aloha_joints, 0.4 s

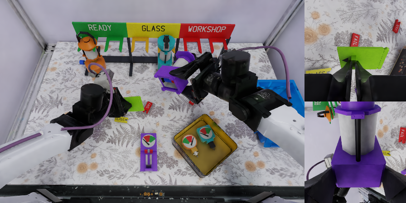R joints 23 80 61 -10 -13 72, 360 -75 243, 70 54 -46, -24 -43 -87, 68. L joints -28 83 40 14 4 -31, 347 97 113, 74 -45 -50, -20 -85 48, 7. Camera 14 7 708, 50 0 -87, 1 -100 1
[-0.489, 1.456, 0.694, 0.236, 0.067, -0.546, 0.07, 0.393, 1.393, 1.065, -0.177, -0.219, 1.262, 0.69]

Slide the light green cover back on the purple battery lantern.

[-0.477, 1.670, 0.661, 0.944, 0.124, -0.521, 0.00, 0.393, 1.393, 1.065, -0.177, -0.219, 1.263, 0.28]
